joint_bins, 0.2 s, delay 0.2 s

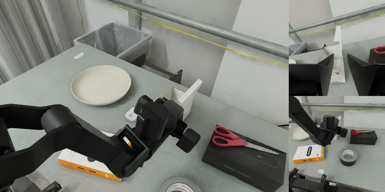R joints -17 110 44 50 -17 9, 482 -92 140, 97 1 -26, -5 -97 -23, 28. Camera 110 -232 581, 60 40 -70, 56 -83 0

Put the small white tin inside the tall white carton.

125 119 118 129 125 127 78
